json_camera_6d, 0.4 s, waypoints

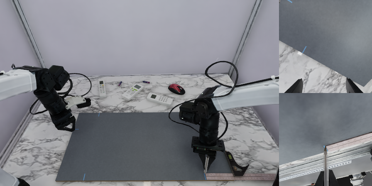R 230 251 613, 1 98 21, 94 6 -33, 7. L -274 118 690, 16 69 71, 54 54 -64, 61. Camera 656, -1 -76 -65
{"right": {"position": [0.230, 0.251, 0.613], "rotation": [0.331, -0.205, 0.921, 0.943, 0.061, -0.326], "gripper": 0.007}, "left": {"position": [-0.274, 0.118, 0.690], "rotation": [0.825, -0.486, 0.289, 0.543, 0.541, -0.642], "gripper": 0.061}}

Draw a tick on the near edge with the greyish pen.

{"right": {"position": [0.228, 0.250, 0.615], "rotation": [0.321, -0.221, 0.921, 0.947, 0.076, -0.312], "gripper": 0.000}, "left": {"position": [-0.274, 0.118, 0.690], "rotation": [0.825, -0.485, 0.290, 0.544, 0.540, -0.642], "gripper": 0.062}}
